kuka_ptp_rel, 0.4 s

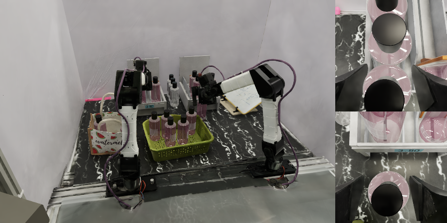R joints 31 106 70 -2 25 19, 447 -108 104, 82 0 -57, 0 -100 -1, 75. L joints -11 112 87 -5 -10 -5, 552 226 168, 88 1 -48, 2 -100 0, 70. Camera -653 264 776, 83 -14 -54, -16 -99 0

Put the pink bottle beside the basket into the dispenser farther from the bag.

R: PTP_REL {A1 -0.10, A2 -0.05, A3 -0.17, A4 -0.21, A5 -0.23, A6 0.21}
R: GRIP(71.6)
L: PTP_REL {A1 -0.35, A2 -3.62, A3 -2.90, A4 -0.77, A5 -0.32, A6 -0.19}
L: GRIP(70.2)
